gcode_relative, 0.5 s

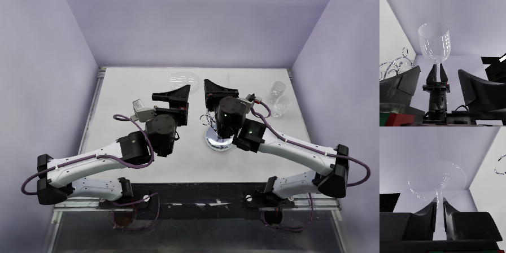R 297 -25 399, 100 3 -4, -4 -3 -100, 13. L 228 56 410, 99 -14 -3, 3 0 100, 86. Camera -203 58 957, 51 -3 -86, -1 -100 3

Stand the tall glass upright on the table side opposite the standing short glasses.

T1 G91 G1 X0.4 Y0.9 Z1.0 A0.4 B-0.1 C-0.1 S0.0
T2 G91 G1 X0.0 Y0.1 Z2.6 A-0.4 B-0.2 C0.1 S86.2
